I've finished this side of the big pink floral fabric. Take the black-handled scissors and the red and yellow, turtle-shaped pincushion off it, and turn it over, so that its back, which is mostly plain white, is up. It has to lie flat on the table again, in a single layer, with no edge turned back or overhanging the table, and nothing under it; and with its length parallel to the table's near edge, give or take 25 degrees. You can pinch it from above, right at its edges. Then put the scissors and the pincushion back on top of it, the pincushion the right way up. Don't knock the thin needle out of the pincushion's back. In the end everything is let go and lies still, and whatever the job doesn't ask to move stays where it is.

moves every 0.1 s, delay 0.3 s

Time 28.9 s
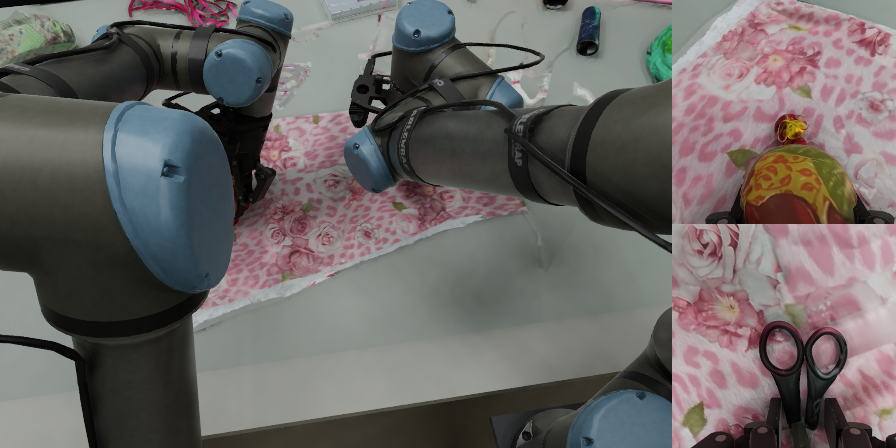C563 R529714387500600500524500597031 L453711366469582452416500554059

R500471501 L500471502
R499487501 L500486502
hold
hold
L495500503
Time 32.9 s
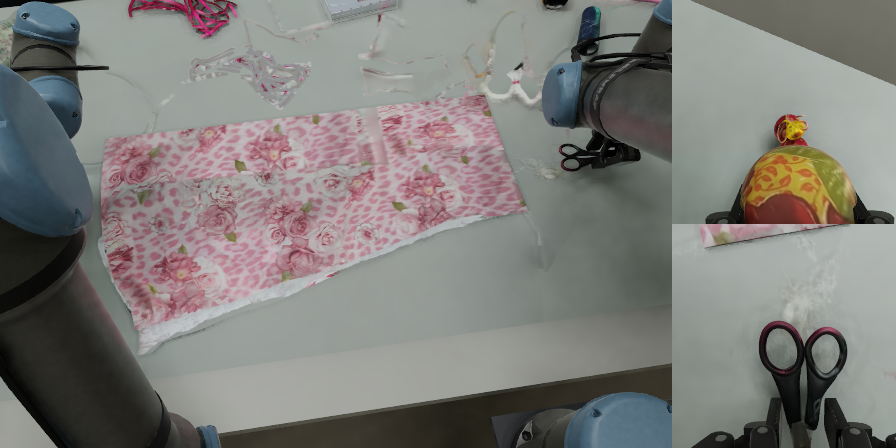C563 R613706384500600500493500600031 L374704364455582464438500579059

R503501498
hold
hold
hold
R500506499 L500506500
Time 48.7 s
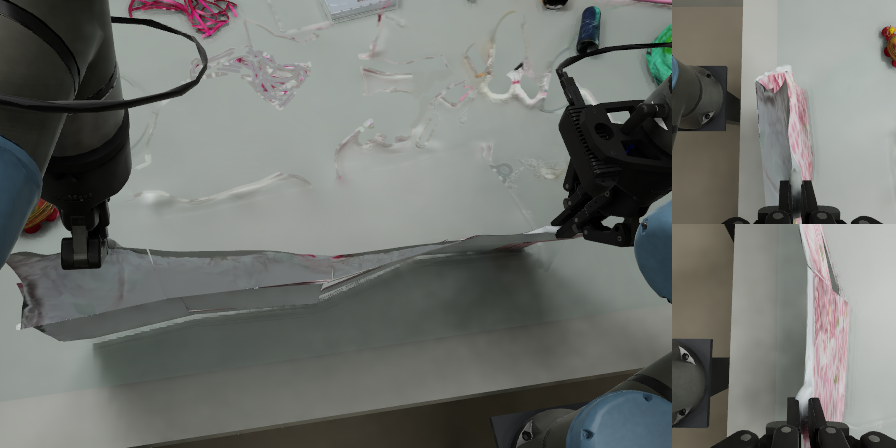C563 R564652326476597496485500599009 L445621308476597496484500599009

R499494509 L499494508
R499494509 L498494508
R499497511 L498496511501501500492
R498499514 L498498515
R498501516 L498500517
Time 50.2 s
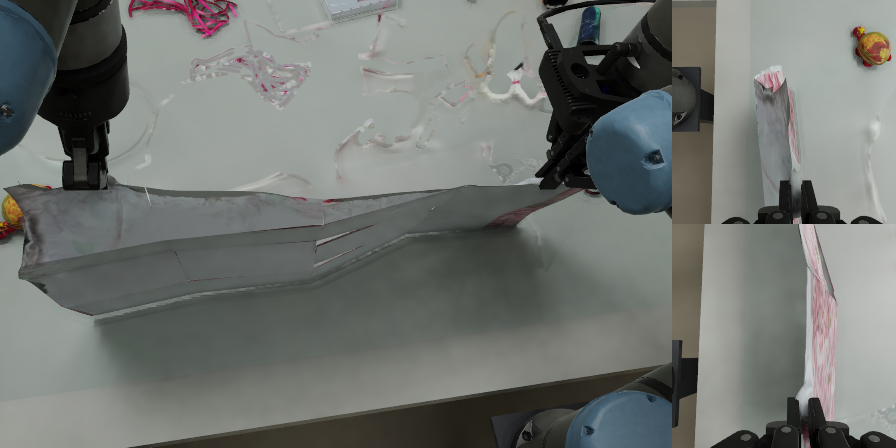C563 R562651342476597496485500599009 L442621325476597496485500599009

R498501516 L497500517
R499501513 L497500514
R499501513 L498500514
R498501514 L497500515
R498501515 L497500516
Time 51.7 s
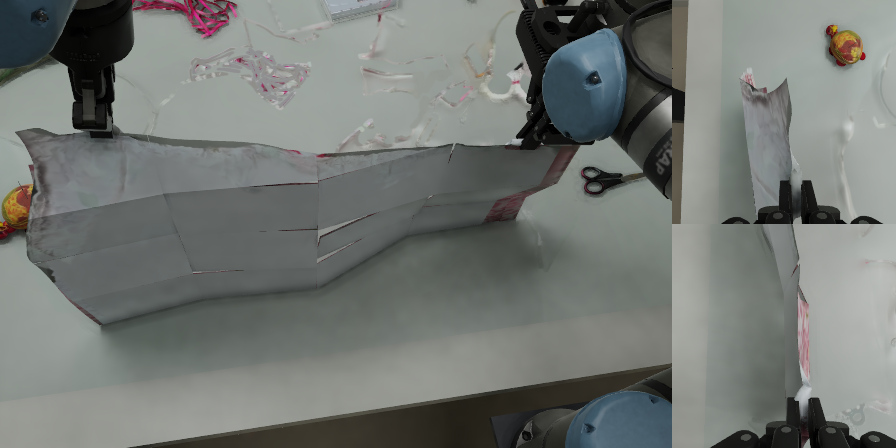C563 R560654358476597497486500599009 L440624341476597496486500599009

R500500505 L499499506
R500500505 L498499505
R500500505 L498499505
R500499505 L499499505
R500499505 L499499504
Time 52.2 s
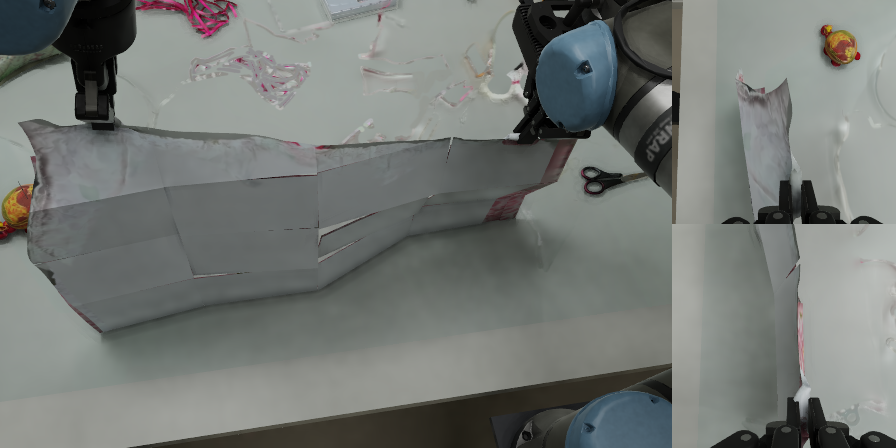C563 R559655360476597497486500599009 L440624344476597496486500599009

R500500504 L499499504
R500500503 L499499504
R500500503 L499499504
R500500503 L499499503
R500499504 L499499503
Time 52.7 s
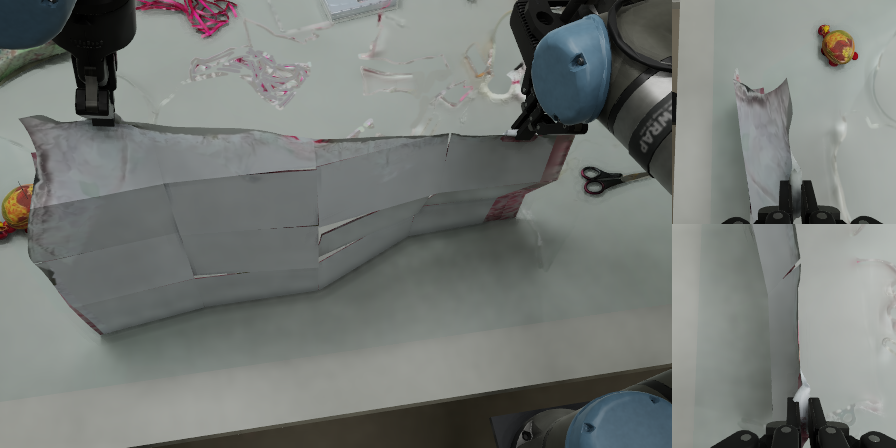C563 R559655362476597497486500599009 L439625345476597496486500599009

R500499504 L499499503
R500499504 L499498504
R501500503 L499498504
R501500503 L499499504
R500500503 L499499503
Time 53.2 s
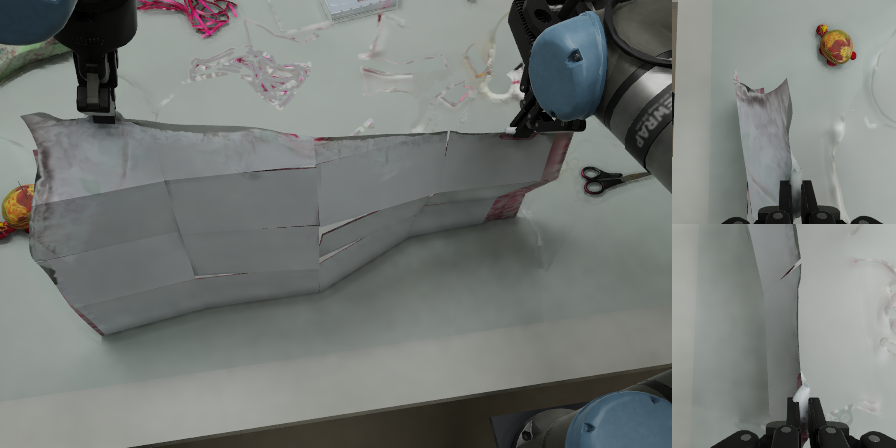C563 R559655363476597497486500599009 L439625346476597496486500599009

R500499503 L499499503
R500499502 L499498502
L499498501
L499498501
hold
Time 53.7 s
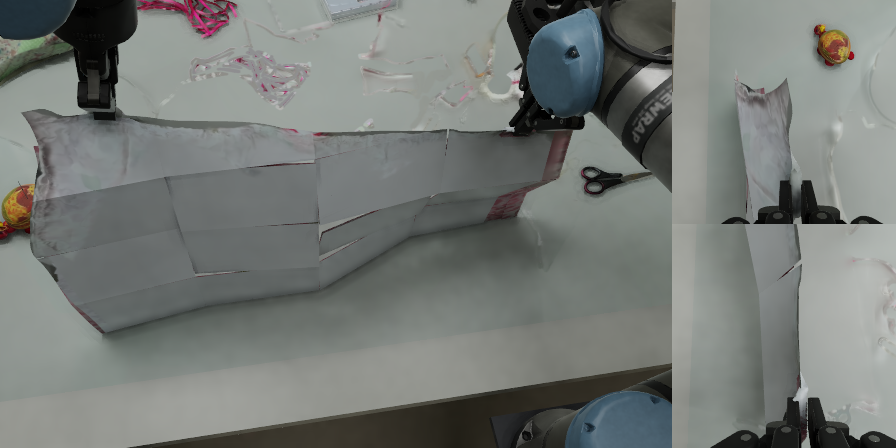C563 R559656364476597497486500599009 L439625347476597496486500599009

hold
hold
hold
hold
hold
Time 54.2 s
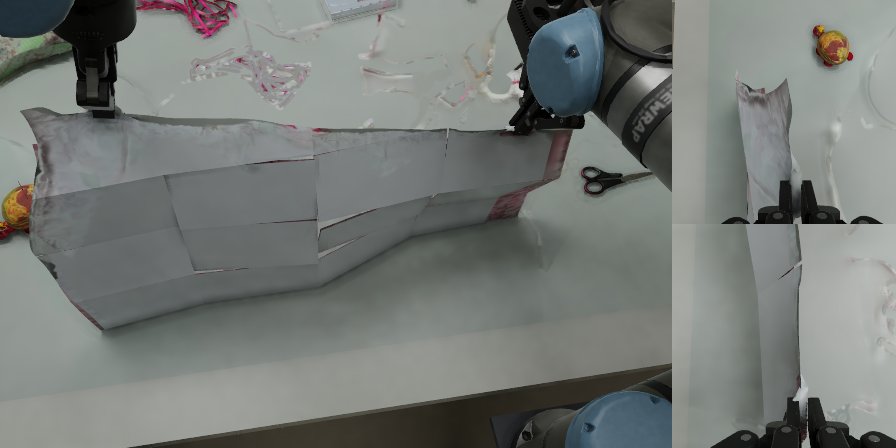C563 R559655364476597497486500599009 L439625348476597496486500599009

hold
hold
hold
R499500506 L499500506
R498500512 L499501512
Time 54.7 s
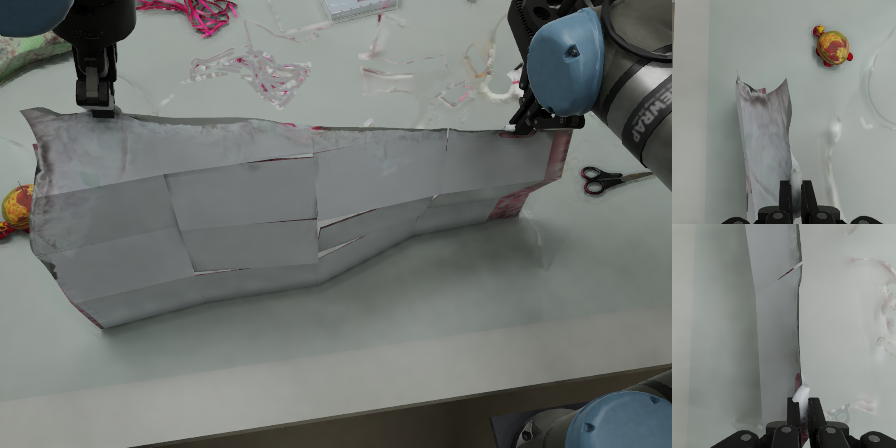C563 R559655364476597497486500599009 L439625348476597496486500599009

R498501516 L498501516
R498502516 L498501516
R498502516 L497501516
R498501511 L499501511
R498501510 L499501511
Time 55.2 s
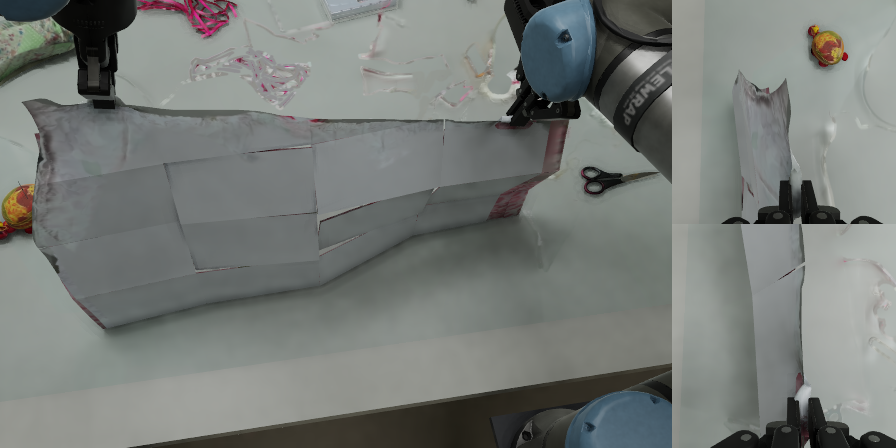C563 R558655369476597497486499599009 L438625352476597496486500599009

R498502512 L499501513
R498502516 L498501517
R498502516 L497501517
R498502516 L497501516
R498502510 L498500511
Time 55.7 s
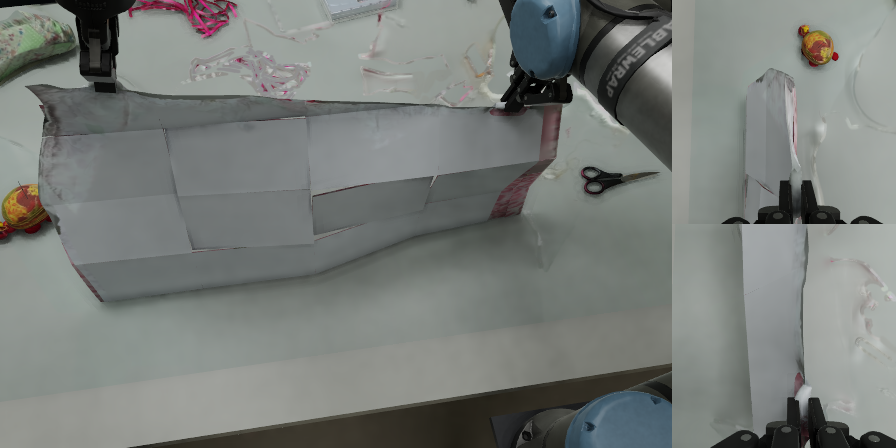C563 R557656375476597497486499599009 L437626358476597496486500599009

R499505509 L499503510
R499507509 L499507510
R498510512 L498510513
R498510512499501500492 L498510513
R498511512 L498510514
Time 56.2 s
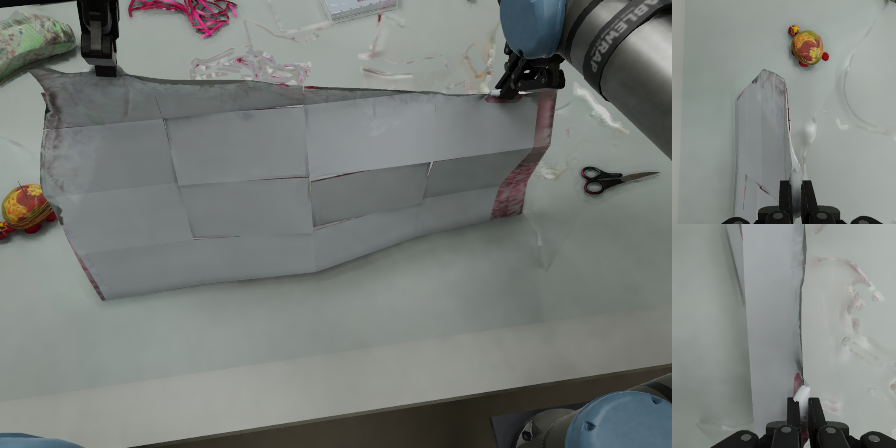C563 R556657380476597497486499599009 L436626363476597496486500599009

R499511512 L498510514
R498510511 L498509514
R498510511 L498509513
R498510512 L498509513
R498511512 L498510513500501500492
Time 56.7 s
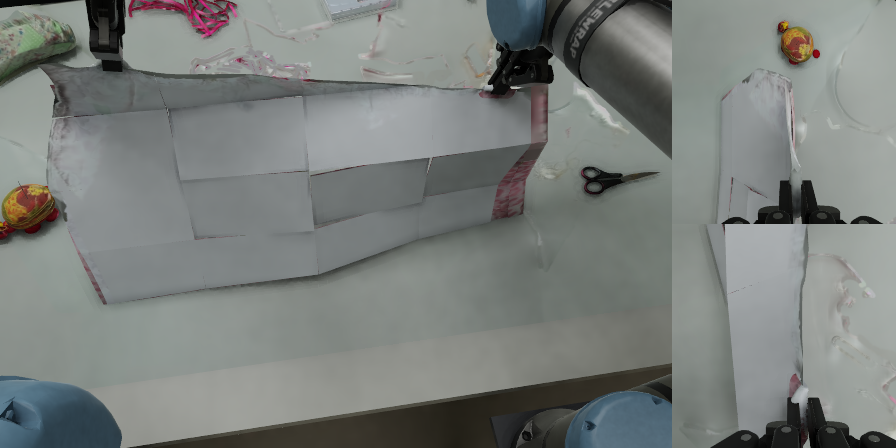C563 R555662386476597497487500599009 L436631370476597496486500599009

R499511512 L498509513
R498510511 L498509513
R499509510 L499508512
R498508509 L499507511
R499507508 L499506509
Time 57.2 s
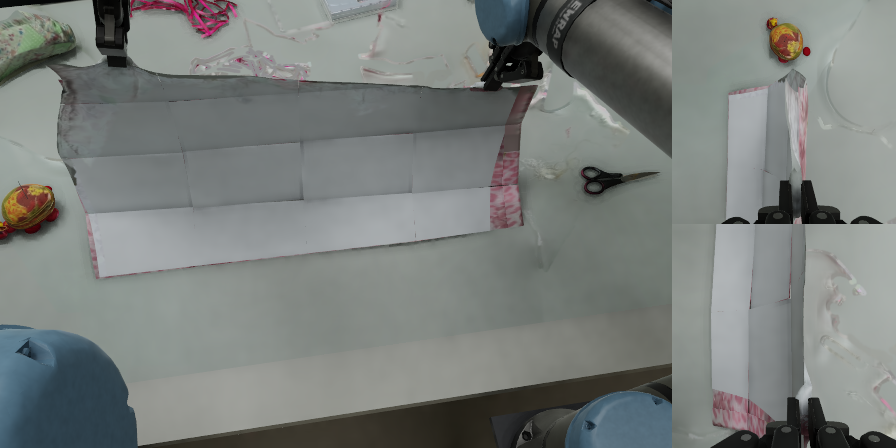C563 R555666391476597497487500599009 L435636375476597496487500599009

R499505505 L499504506
R500505504 L499504505
R499506504 L499505505
R499506505 L499505507
R499506505 L499505506
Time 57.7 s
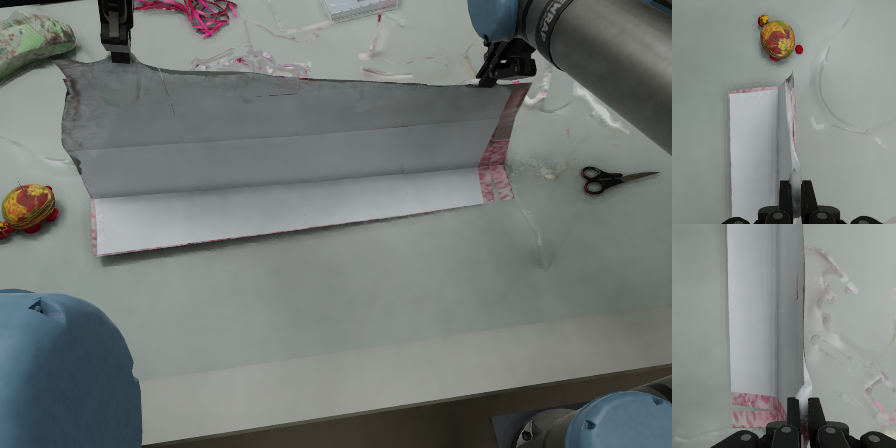C563 R554668394476597497487500599009 L434638379476597496487500599009

R500505504 L500504505
R500505503 L500504504
R500504503 L500504504
R499504503 L499504504
R499504503 L499503504
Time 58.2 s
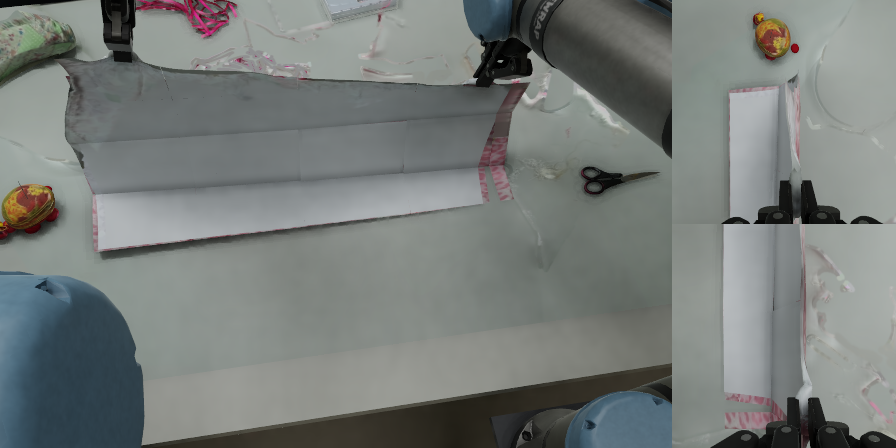C563 R554671397476597497487500599009 L434640381476597496487500599009

R499504502 L499503503
R500504502 L500503503
R500503501 L500502503
R500503501 L500502502
R499503501 L500501502
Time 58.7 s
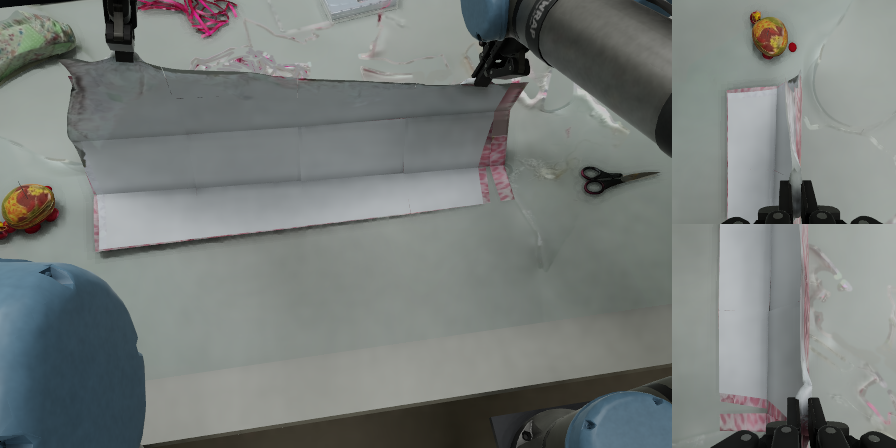C563 R553672398476597497487500599009 L433642383476597496487500599009

R499503502 L500502502
R500503502 L500502503
R500503502 L500502503
R500503501 L499502503
R499503501 L499502502
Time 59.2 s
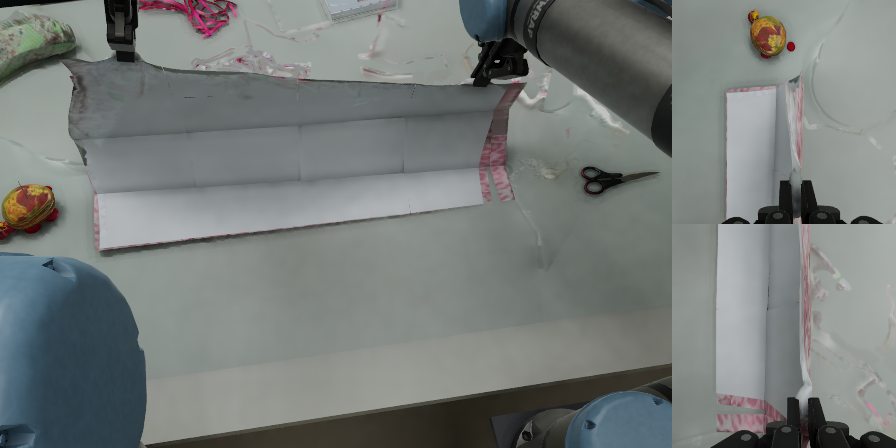C563 R553673399476597497487500599009 L433642383476597496487500599009

R499503501 L499502502
R500503502500501500492 L500502502
R500502501 L500502502
hold
R500502499
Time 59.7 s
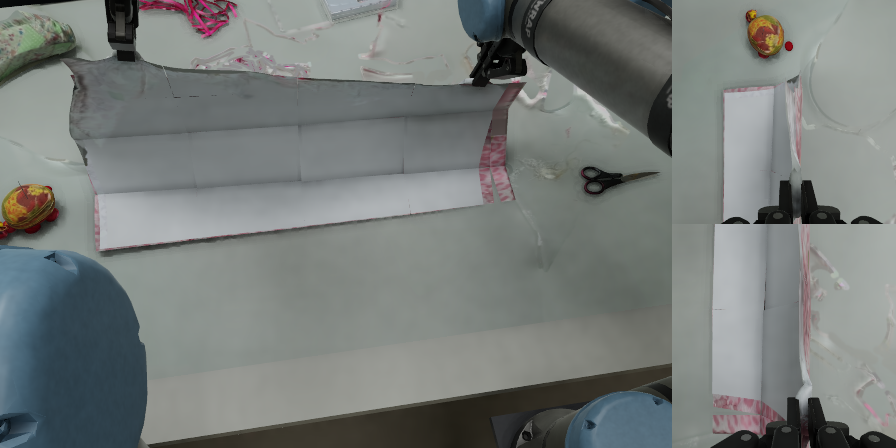C563 R553673399476597497487500599009 L433643384476597496487500599009

R500502499
R500502499
hold
hold
hold
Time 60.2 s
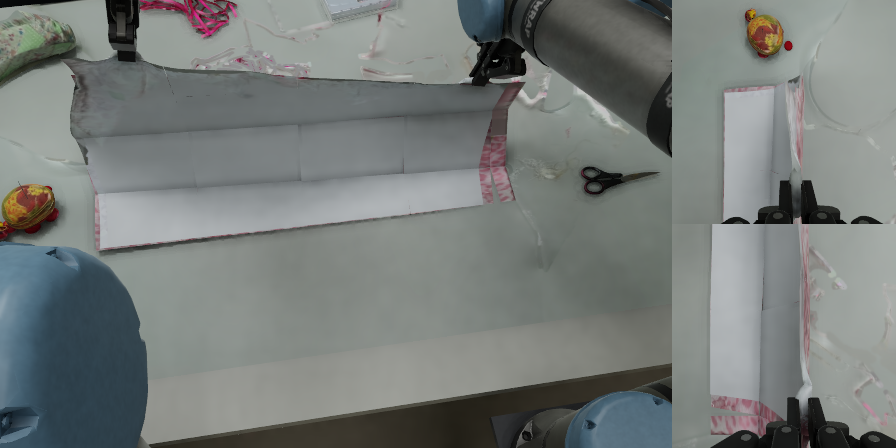C563 R553674400476597497488500599009 L433644385476597496487500599009

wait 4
R500503503 L500504504500501499492
R500506506500500499492 L499509508
R500507509 L499512512
R500506509500501499492 L498512512500501499492
R500505508 L498509510
R500505508500501499492 L499509509
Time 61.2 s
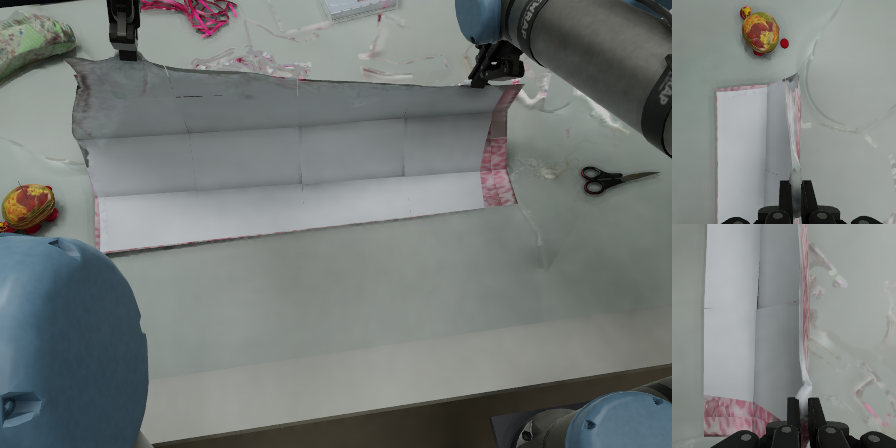C563 R553676401477597497488500599009 L433646387476597497488500599009

R500505509501501499492 L499510510500501499492
R500506509 L499512511
R500506509501501499492 L498512511
R500505507 L499510509500500499492
R500505508 L499509510
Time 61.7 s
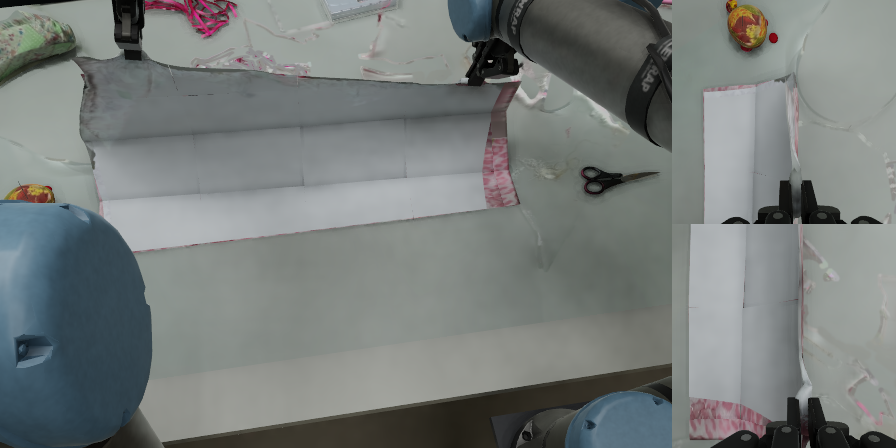C563 R553679405478597498489500599009 L432651392478597497489500599009

R500505509500501499492 L499509511500501499492
R500506510 L499510513
R500506510 L499510513500502499492
R499506508500501500492 L498509512
R500506509 L498510511
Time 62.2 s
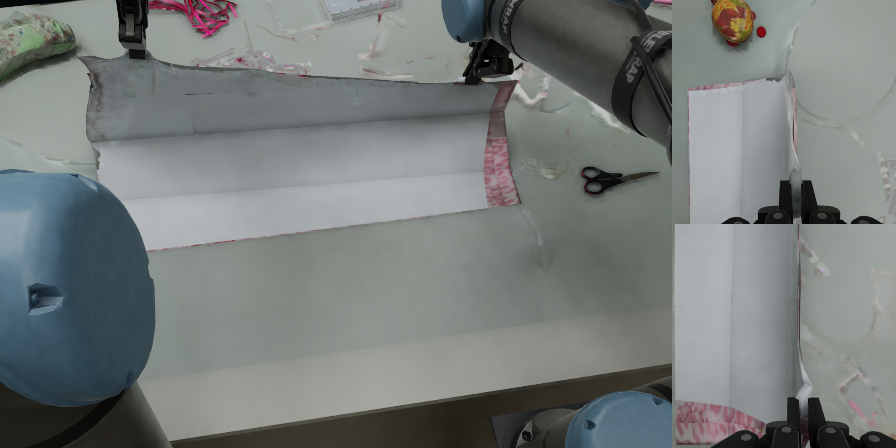C563 R553682408479598498490500600009 L432655397479598498490500600009

R500505510500502499492 L499510512500501499492
R500506510 L499511512
R500506510 L499510513
R499506509 L499510511
R500505510501501500492 L499508512500501499492
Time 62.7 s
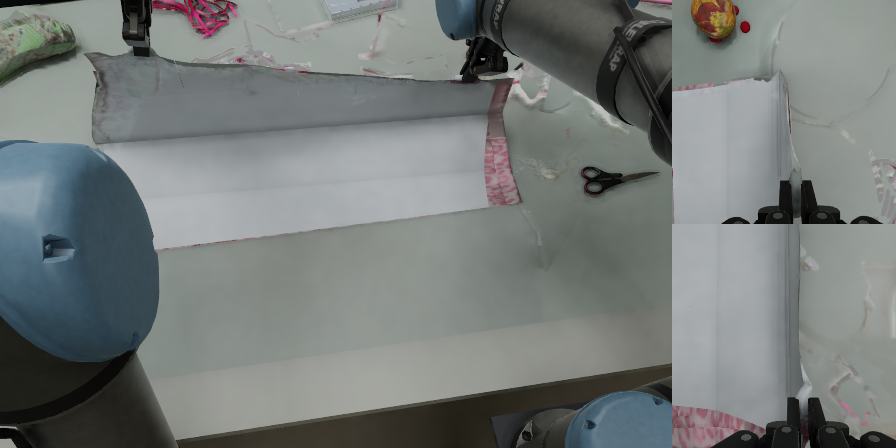C563 R553685412480598498492501600009 L431660402480598498492500600009

R500504510 L499508513
R500504510501502499492 L499507515
R499504510 L499507515500501500492
R499505510500502499492 L498507515
R499503507 L499505510500502500492
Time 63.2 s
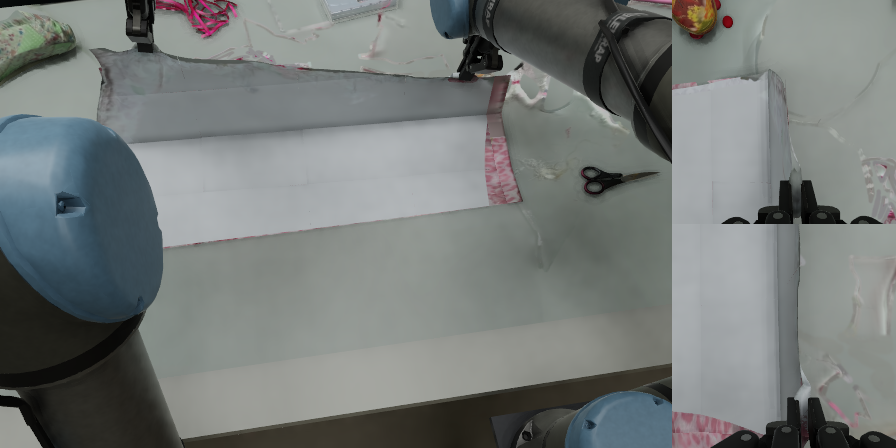C563 R553688416481598499493500600009 L431664408481598498493500600009

R500503507 L499505510
R500503508500501500492 L499506511
R500505511 L499508515500501499492
R500504511500502500492 L499508514
R500504510 L499507514500502499492
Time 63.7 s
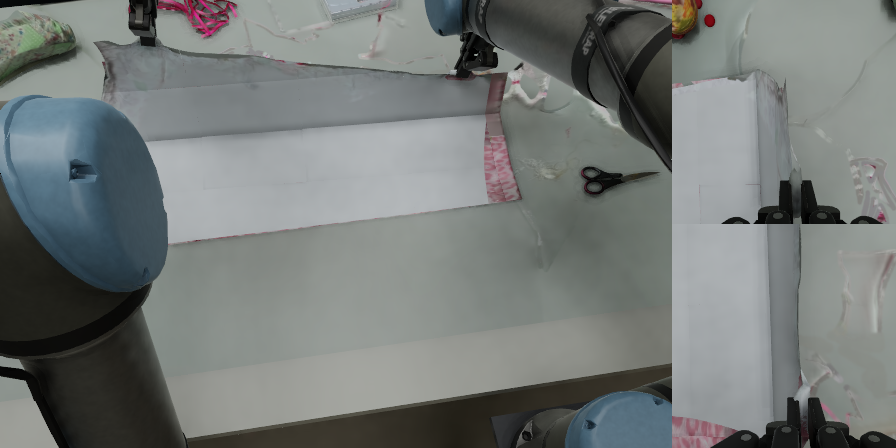C563 R552690419482598499495500600009 L430666414481598499495500600009

R500502507 L499505510
R500503507501501500492 L499506510
R500503508 L499506511500501500492
R500504510500502499492 L499508514
R500503510 L499508515500502499492
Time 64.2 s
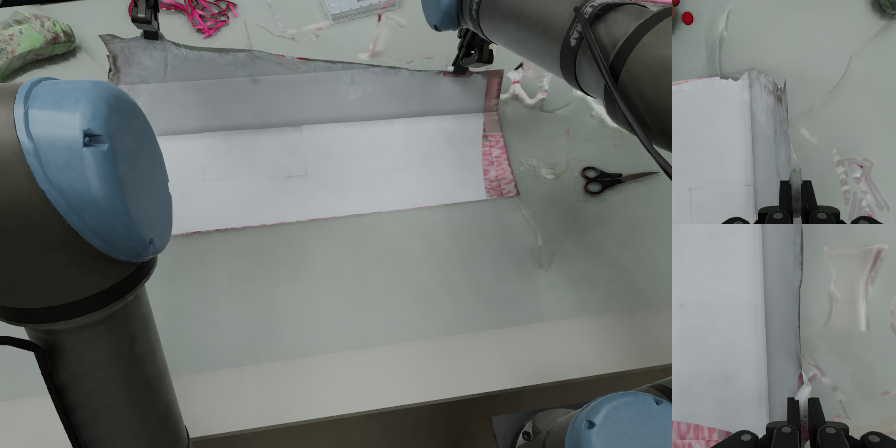C563 R552692422482598499496500600009 L429669419482598499497500600008

R500503509500502499492 L499508513
R499504508 L498507513
R499504509500502499492 L499507513500501499492
R499504510 L498508514
R499504509500502499492 L499509514500502499492
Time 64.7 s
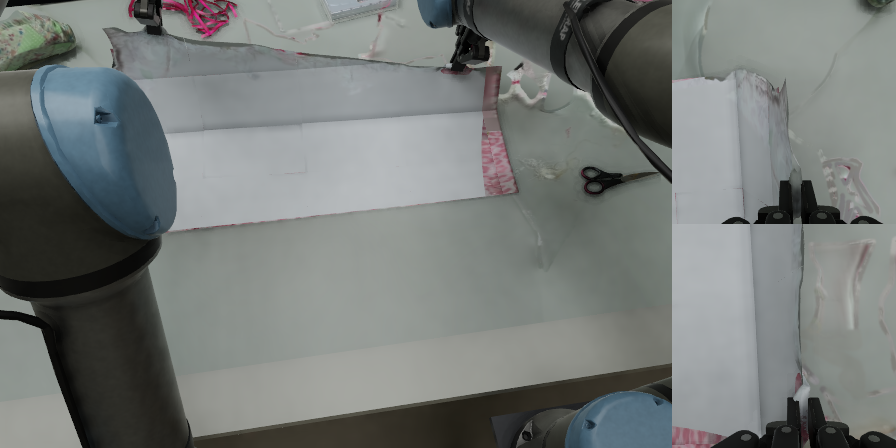C563 R552694426483599500499500600009 L429672426482598500499500600008

R499503508 L499508513
R500504507 L499509512
R499505507500501499492 L499511511500501499492
R500507507 L499513511
R500506507500502499492 L499512511500502498492
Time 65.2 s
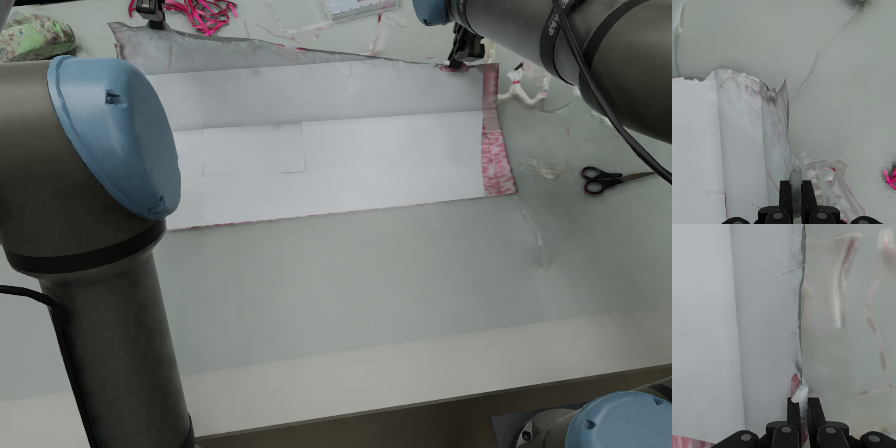C563 R551696430484599500501500600009 L428676432483599500501500600008

R500506506 L499511511
R500505506501502499492 L499512510500502499492
R500506507 L499513511500501499492
R500506507500502498492 L499513511
R499506507 L499512511499501498492
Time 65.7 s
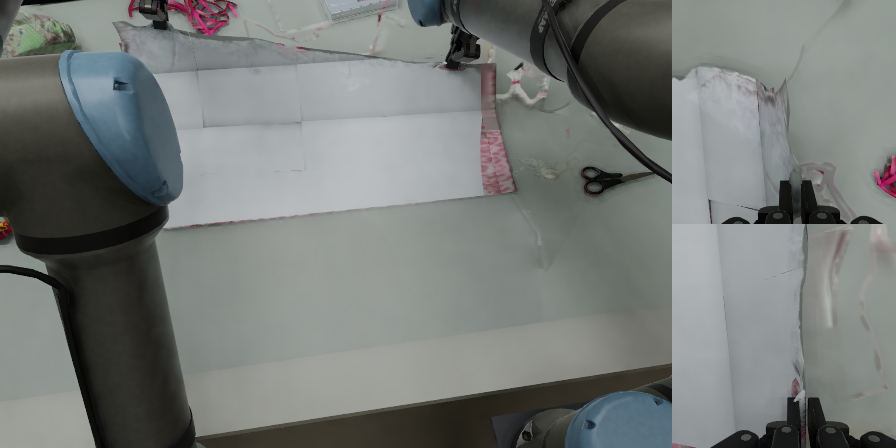C563 R551700432485599500503501600009 L428681436485599501503500600008

R499505507 L499512510
R499506505500501499492 L499513509499502498492
R500506505 L500514508
R500506504500502498492 L500515508500501498492
R500507505 L500515508
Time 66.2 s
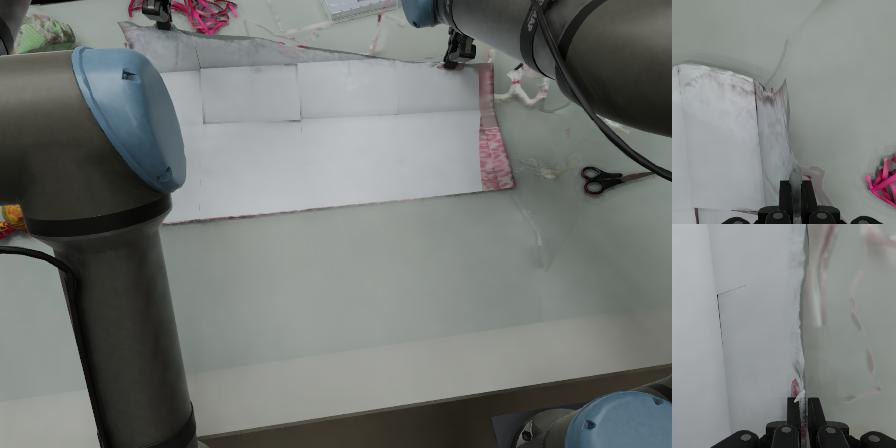C563 R551703435487599500505501600009 L427687442487599500505500600008

R500507504500502498491 L500515508500501498492
R499505504 L500511506
R499504503 L500512506500502498492
R499505504500501499491 L499513506
R499506505500501498491 L499515508499501498492
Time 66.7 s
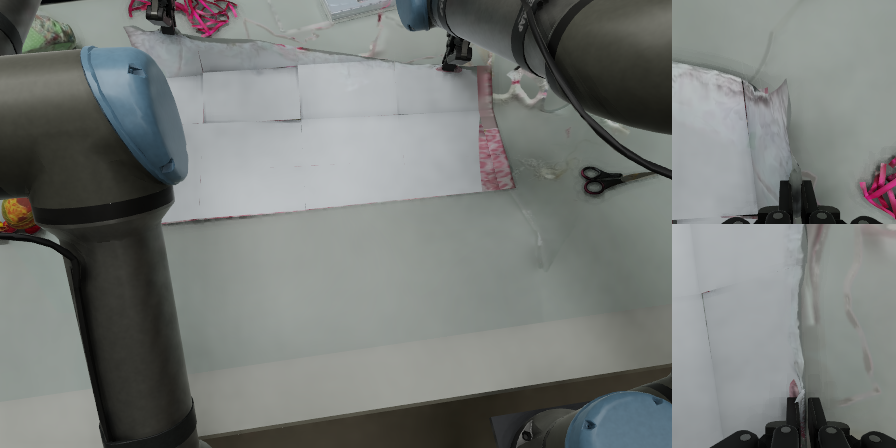C563 R551706436490600500507501600009 L427693446490599501507500600008

R499506505 L500515507
R500506505500501498490 L500515507499501498492
R500505504 L500512505
R500504504 L500512505500501498492
R499504503500500498491 L500514504500500498492
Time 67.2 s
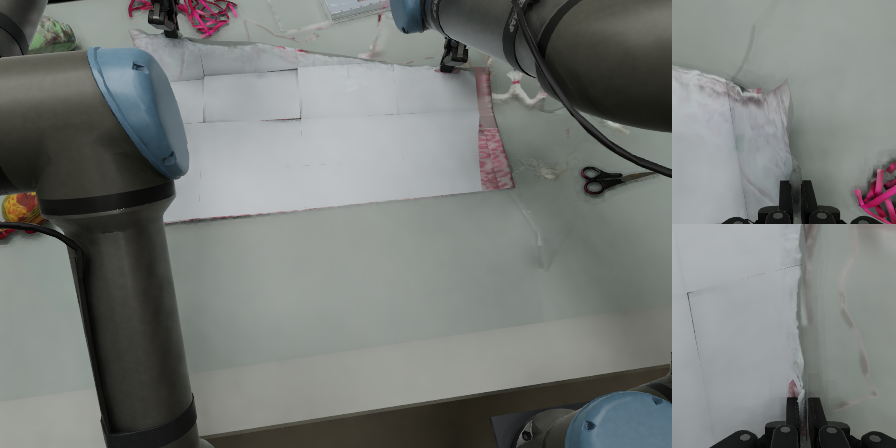C563 R551708438492600500508500600010 L427698448492600500508500600008

R499504503 L500517505500501497492
R500505503500501497491 L500517505499501497492
R500503502 L500511503
R500503503 L500511503
R499503503500500498492 L500513502500500498492
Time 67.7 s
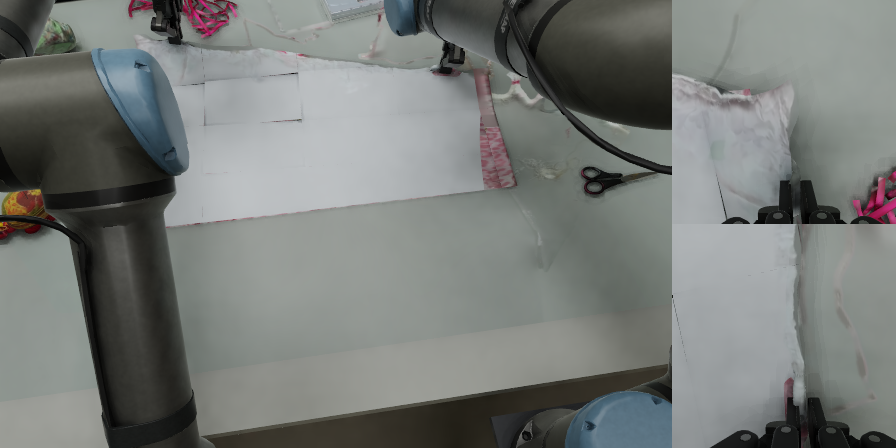C563 R551711439495600500509500600009 L427705451495600501510500600009

R499505504 L500518504
R499505504500500497492 L500517504500500497492
R500503503 L500513502
R500501502 L500505501
R500500500 L500500500
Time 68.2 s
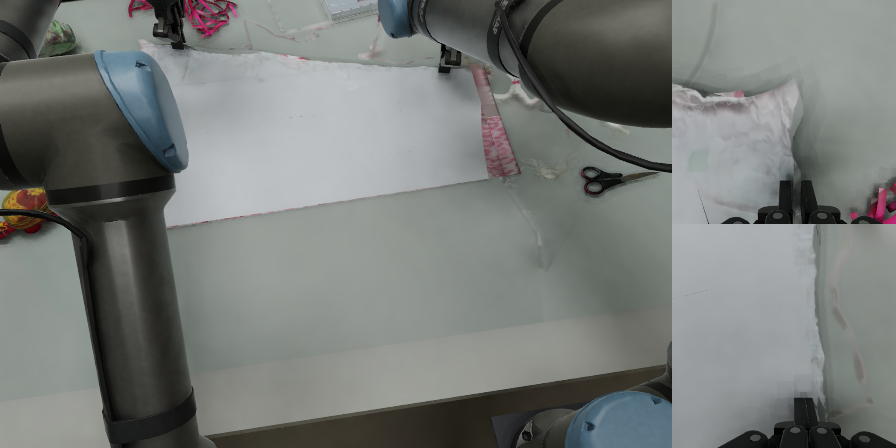C563 R551713440498600500509500600000 L427711453498600500510500600009

hold
hold
hold
hold
hold
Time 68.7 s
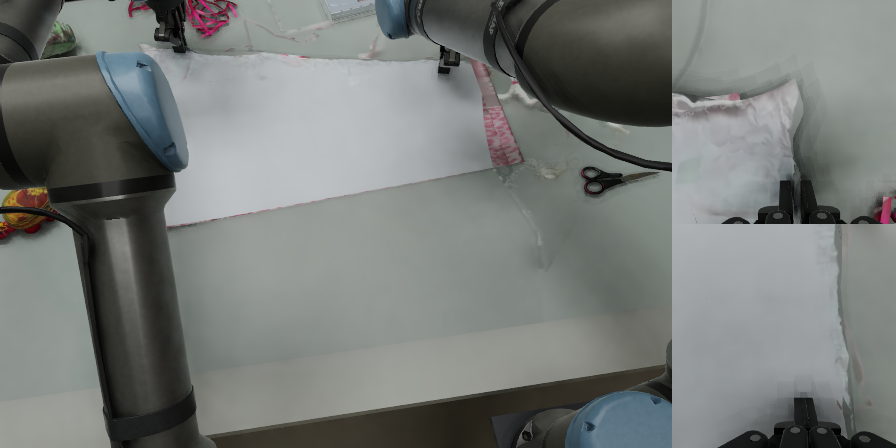C563 R551713440499600500509500600000 L427712453499600500510500600009

hold
R500499500500500500540 L500499500500500500521
R500499500500500500540 L500499500500500500521
R500498500500500500540 L500498500500500500521
R500498500500500500536 L500498501500500500511
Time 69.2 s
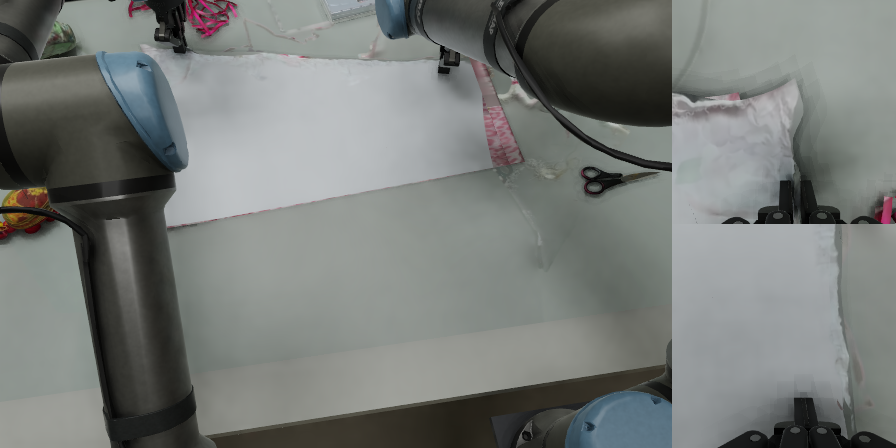C563 R551713440499600500509500600000 L427712453499600500510500600009

R500486500500500500523 L500486501
R500476500500500500510 L500475501
R500466500 L500465500
R500467500 L500461501
R500464500 L500453501501500500540
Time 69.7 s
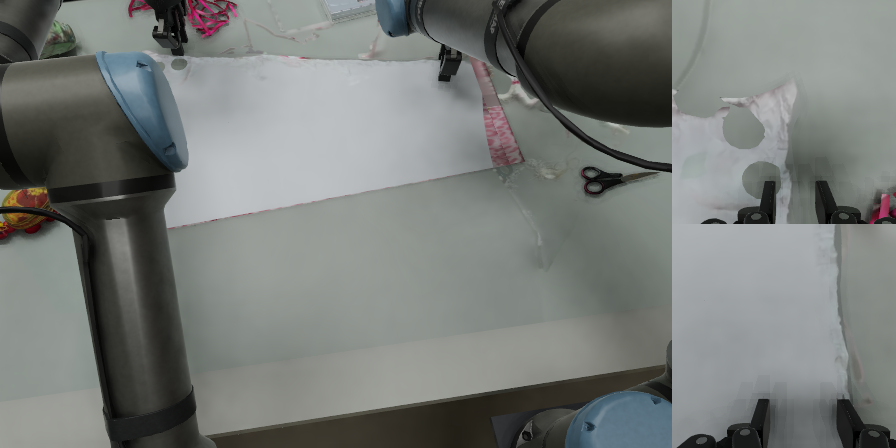C563 R551709440499600500509500600048 L427709453499600499510501600029

R500462500 L500447501501500500540
R500460500 L499442501501500500540
R500460500 L499443501500500500540
R500475500 L499463500500500500532
R500489500 L500483500501500500519
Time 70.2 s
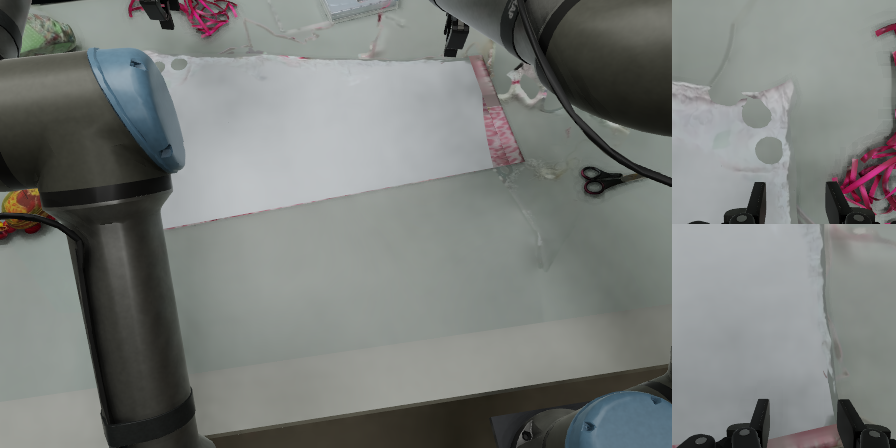C563 R551695440499600500509500600048 L427691453499600500510500600049

L500501499500500500506
hold
hold
hold
hold
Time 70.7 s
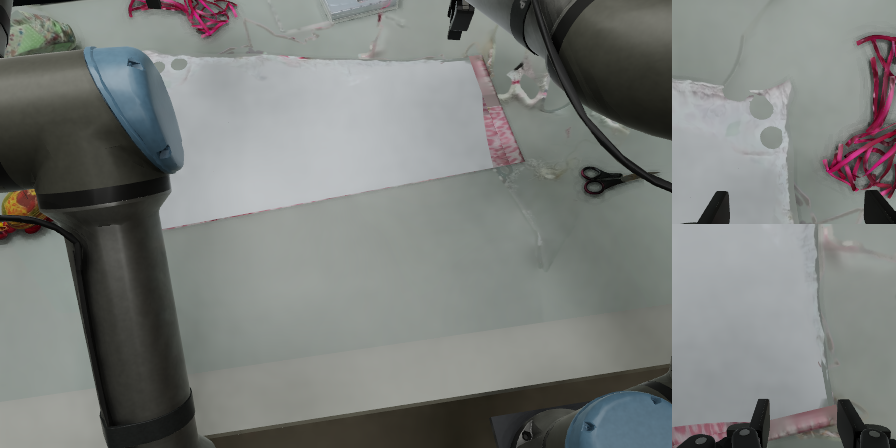C563 R551687440499600500509500600048 L427679453499600500510500600087

R507501498
R526504490500498500500
R552509477500497500500
R576513461500495500500
R590517447500494500500
R597519433500493500500
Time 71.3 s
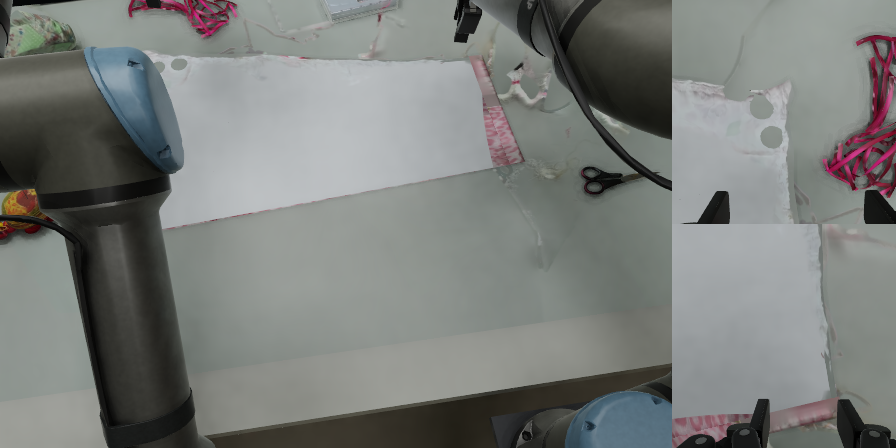C563 R559688437499600500508500600048 L427679453499600500510500600087

R595521422501493499500
R588522415501493499500
R575523414500493499500
R560520420499494500500
R542516435500495500500
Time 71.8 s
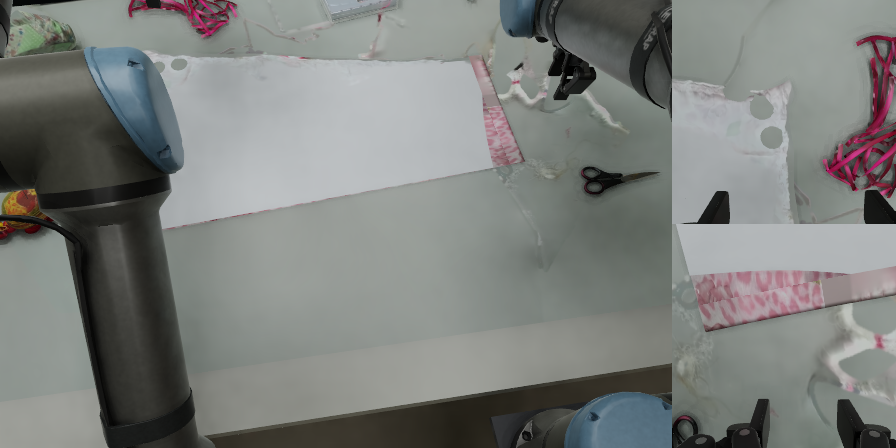C563 R601697407500600500497500600048 L427679453499600500510500600087

R525510458500497500500
R510505482
R503501496
hold
hold
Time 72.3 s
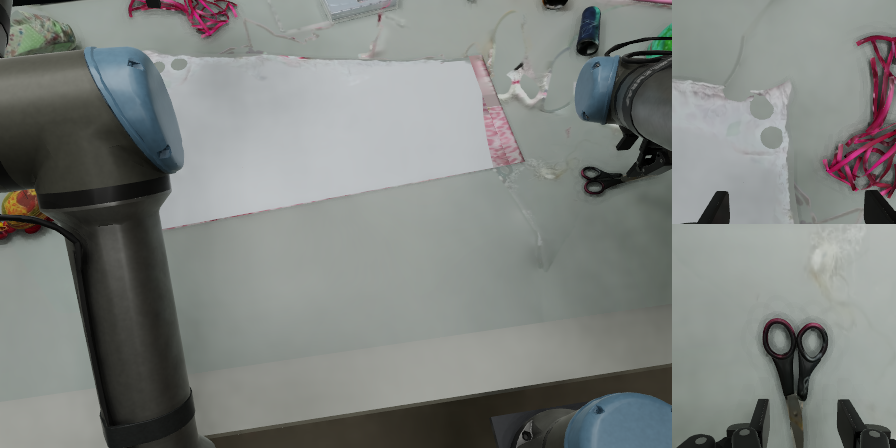C563 R619703382500600500491500600048 L427679453499600500510500600087

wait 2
L498500498500499501500
L491502491499496503500
L481504479497491505500
L471505467495487508500
L464506455494483511500
L460508444494481513500
L457508434494479515500
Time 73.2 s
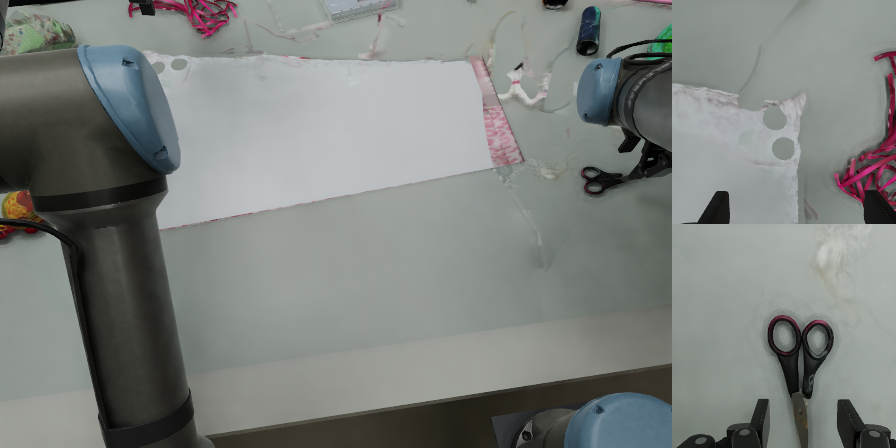C563 R620704381500600500491500600048 L421681447494600496501504600087

L456507427494479516500
L457507421495479518500
L460506418496479518500
L465506417496481518500
L469505421497482517500
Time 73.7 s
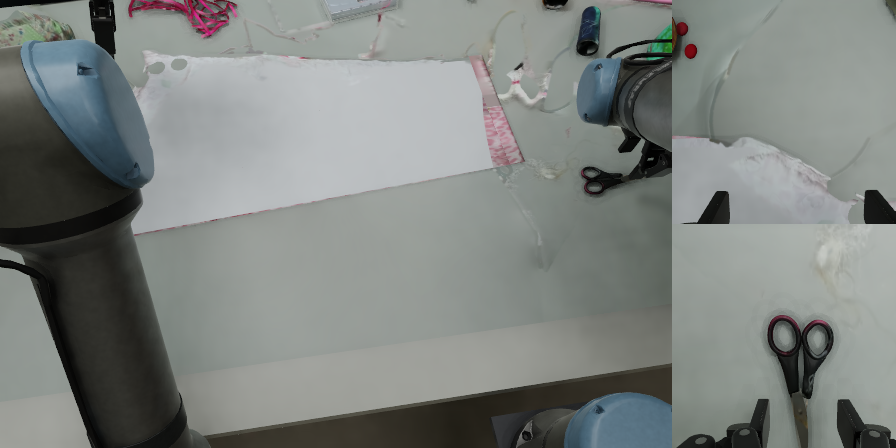C563 R620704381500600500491500600048 L402685417474595480467510594087

L475504427498485515500
L480503438499488513500
L486502452499492510500
L492501470500495506500
L497500487500497502500
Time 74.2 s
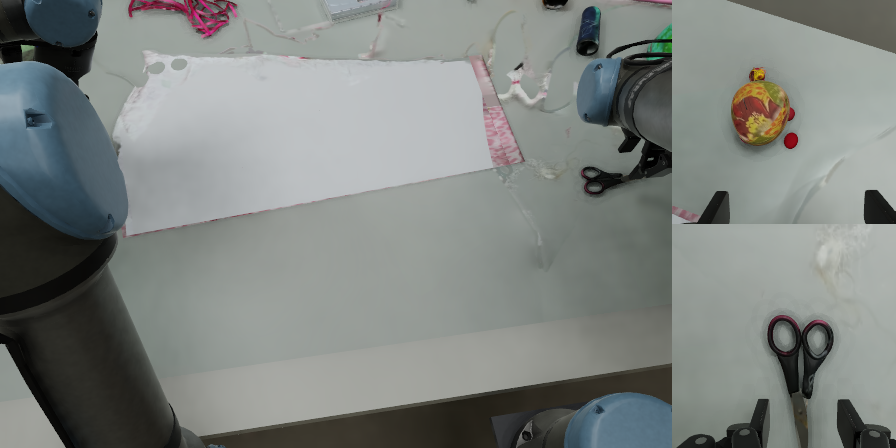C563 R620704381500600500491500600048 L389688382458584467442503581087

L500499497
hold
hold
hold
hold
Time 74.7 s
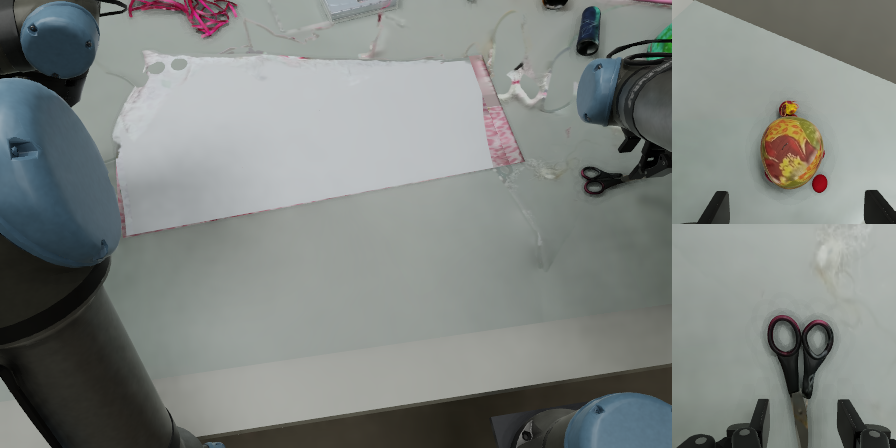C563 R620704381500600500491500600048 L387688374455582464438501578087

R500502500 L498504498
R500504500 L495509496
R500506499 L493513494
R500507499 L493514494
R500507499 L493513494
R500507499 L493513493
R500507499 L493513493
R500507499 L493514493
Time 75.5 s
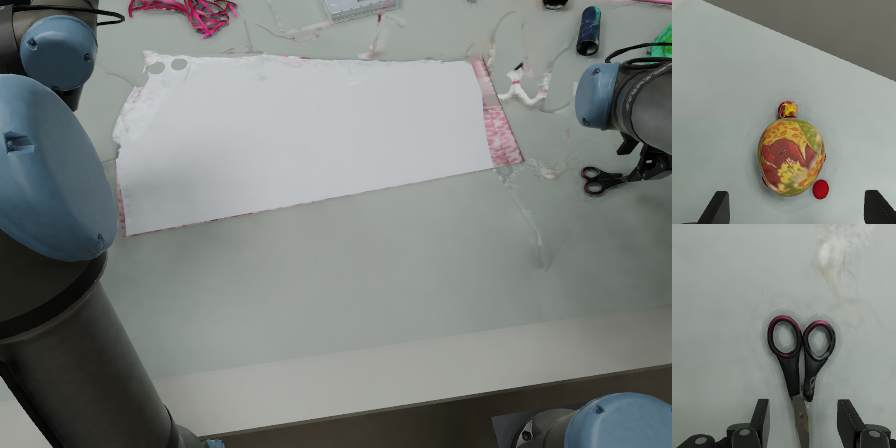C563 R620706381500600500491500600048 L384693373456582464438500578087

R500507499500501500500 L493514494500499501500
R500507499 L493513493
R500506500 L493513493
R500506500 L493513493
R500506500 L493514493
